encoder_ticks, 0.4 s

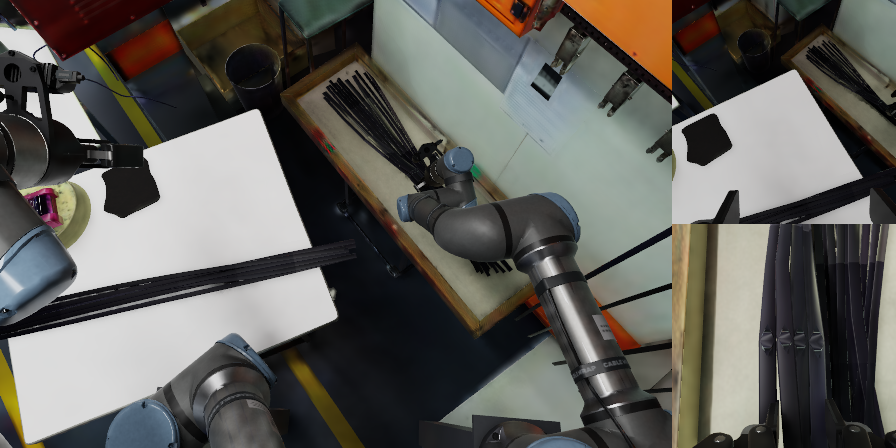R joints -74 -190 -47 -17 97 -24, 798 -186 166, 23 19 -95, 65 -76 0, 34. L joints -45 -52 -110 -87 69 41, 372 355 1051, 49 -2 -87, -2 -100 1, 88. Camera 75 -6 1607, 36 7 -93, 8 -100 -4
1201,-112,1510,1854,3154,1779,34,1533,1456,794,1062,2833,2519,88

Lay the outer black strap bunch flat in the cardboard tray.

1186,-340,1767,1834,3168,1749,0,1533,1456,794,1062,2833,2519,88
